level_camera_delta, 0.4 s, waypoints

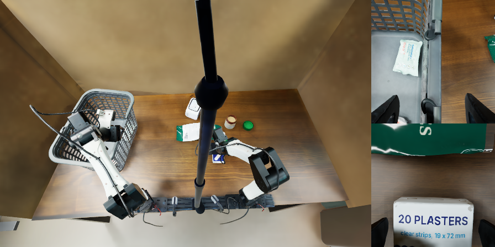R 176 970 419, 0 94 34, 100 0 0, 92. L -335 686 399, 11 75 65, 99 -5 -12, 60. Camera 993, -2 85 53, 100 2 0

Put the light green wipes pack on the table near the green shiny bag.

R500480498500500499501 L500496505501504504501
